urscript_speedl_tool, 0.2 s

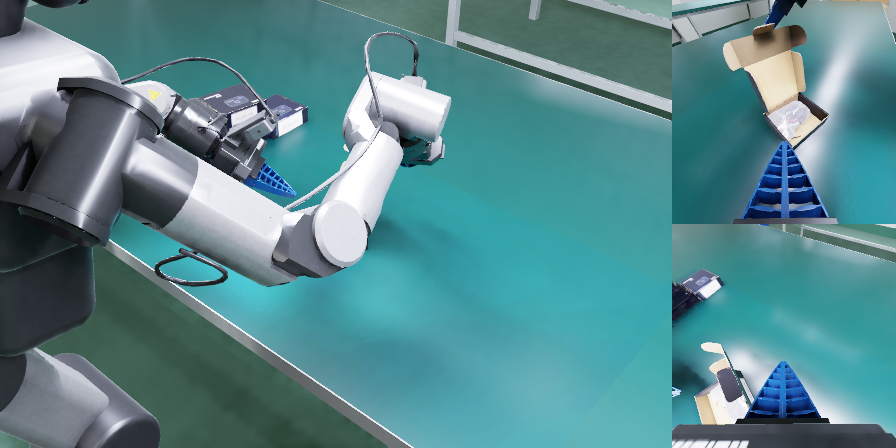R 120 745 1161, 11 74 66, 99 0 -17, 0. L -85 805 1163, 83 52 -18, -21 0 -98, 0. Camera 878, 0 60 80, 100 0 0

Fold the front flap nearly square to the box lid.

speedl(in_tool([-0.025, -0.047, -0.025, 0.00, 0.00, 0.00]), a=5) # right
rq_move(255) # right
speedl(in_tool([-0.044, 0.101, -0.004, 0.02, 0.03, 0.00]), a=5) # left
rq_move(255) # left
